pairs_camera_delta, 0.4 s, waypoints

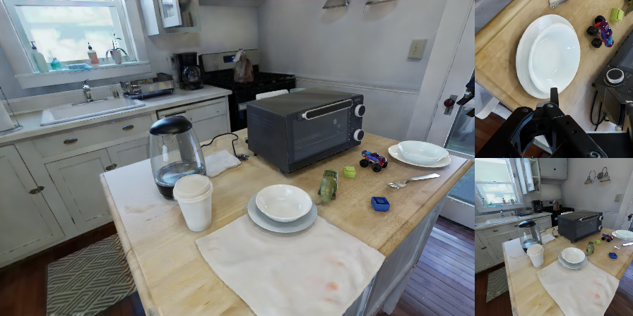R 707 -154 706, -62 69 39, -79 -56 -25, 53. Camera 404, -6 -89 -46

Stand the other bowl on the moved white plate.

done
